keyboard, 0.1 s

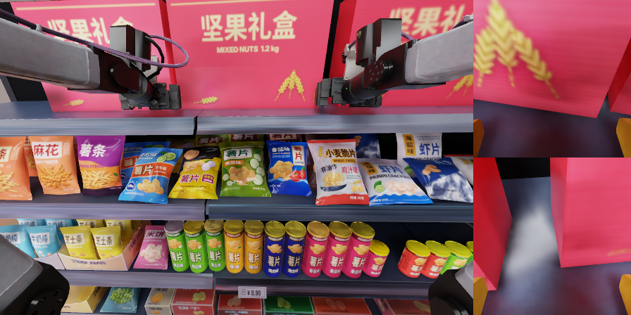R 287 78 576, 14 29 95, 99 0 -15, 93. L -231 76 586, -16 28 95, 99 2 16, 93. Camera 111, -1 40 92, 100 2 0

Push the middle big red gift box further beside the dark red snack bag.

R> a1 f1 w1 L> f1 w1
